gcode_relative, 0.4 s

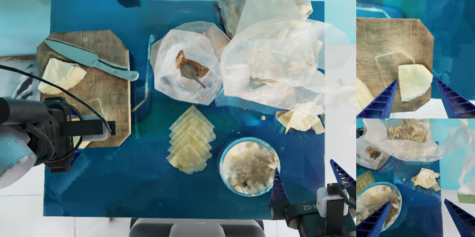R 246 -215 93, 80 14 -58, 16 -99 -1, 103. L 309 231 64, 3 -19 -98, -99 -10 -2, 72. Camera 305 -2 870, 4 4 -100, 1 -100 -4

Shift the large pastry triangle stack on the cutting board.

T2 G91 G1 X0.5 Y0.8 Z6.6 A0.0 B0.1 C0.2 S69.3
